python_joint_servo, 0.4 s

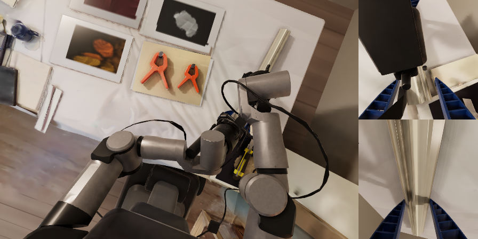R joints -89 -16 86 -17 103 -63 -58, 606 -188 28, 31 -27 -91, 11 96 -24, 44. L joints -56 6 -54 -83 -164 -69 -148, 441 -170 30, 54 -39 -75, -34 -91 23, 66. Camera 360 63 762, -1 -1 -100, 35 -94 0
right.servo_j([-1.561, -0.272, 1.496, -0.291, 1.800, -1.103, -1.008])
right.gripper.move(0.044)
left.servo_j([-0.971, 0.103, -0.936, -1.454, -2.858, -1.207, -2.579])
left.gripper.move(0.066)

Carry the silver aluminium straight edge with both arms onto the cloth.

right.servo_j([-1.565, -0.284, 1.500, -0.314, 1.806, -1.103, -0.994])
right.gripper.move(0.031)
left.gripper.move(0.065)
